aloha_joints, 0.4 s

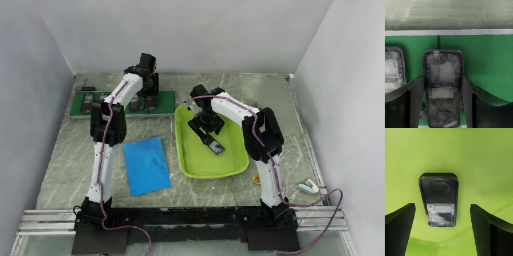R joints 32 123 97 -59 -1 -9, 339 -99 40, 7 5 -100, 65 -76 0, 68. L joints -15 141 126 -44 -9 -14, 558 175 56, 54 1 -84, 2 -100 0, 46. Camera -184 8 942, 53 -3 -85, -2 -100 2
[-0.268, 2.467, 2.194, -0.768, -0.151, -0.238, 0.53, 0.555, 2.155, 1.693, -1.031, -0.017, -0.155, 0.77]

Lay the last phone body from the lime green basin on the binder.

[-0.267, 2.489, 2.181, -0.736, -0.150, -0.239, 0.34, 0.564, 2.186, 1.659, -0.992, -0.020, -0.163, 0.77]
